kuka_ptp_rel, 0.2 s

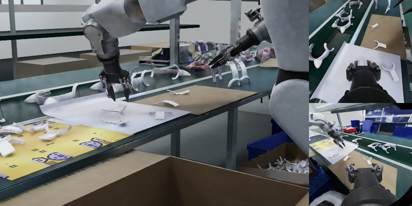R joints -120 71 72 136 27 -30 -35, 295 -330 119, 79 21 -57, 26 -97 1, 90. L joints -7 -62 53 -73 -27 30 53, 538 -40 39, 0 -53 -85, -100 2 -1, 45. Camera 38 1253 323, 28 -94 -21, -96 -29 0

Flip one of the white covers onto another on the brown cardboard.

R: PTP_REL {A1 -2.25, A2 -2.44, A3 -0.33, A4 -0.02, A5 2.91, A6 1.51, A7 3.16}
L: PTP_REL {A1 -0.65, A2 -3.10, A3 2.34, A4 4.33, A5 0.05, A6 -2.91, A7 1.44}
L: GRIP(45.0)
